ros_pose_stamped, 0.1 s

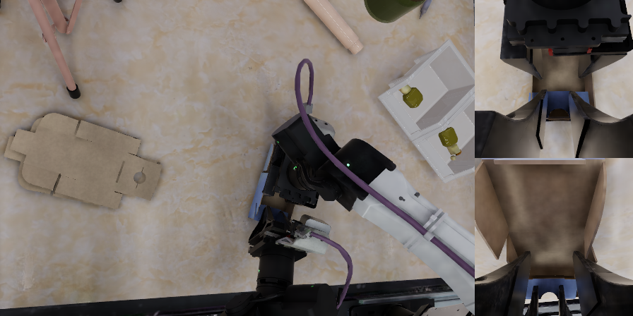R 274 -51 15, -1 0 -100, -31 -95 0, 48. L 233 -32 43, 85 -28 -45, -32 -95 -1, 27. Camera 302 199 703, 5 -24 -97, -1 -97 24
right_pose: {position: {x: 0.2739, y: -0.0509, z: 0.0145}, orientation: {x: -0.987, y: 0.159, z: 0.004, w: 0.001}}
right_gripper: {position: 0.0483}
left_pose: {position: {x: 0.2333, y: -0.0315, z: 0.0432}, orientation: {x: 0.840, y: -0.144, z: 0.516, w: 0.080}}
left_gripper: {position: 0.0267}

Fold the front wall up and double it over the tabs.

right_pose: {position: {x: 0.2730, y: -0.0516, z: 0.0115}, orientation: {x: -0.987, y: 0.159, z: 0.009, w: -0.003}}
right_gripper: {position: 0.0488}
left_pose: {position: {x: 0.2335, y: -0.0308, z: 0.0552}, orientation: {x: 0.840, y: -0.144, z: 0.518, w: 0.079}}
left_gripper: {position: 0.0262}
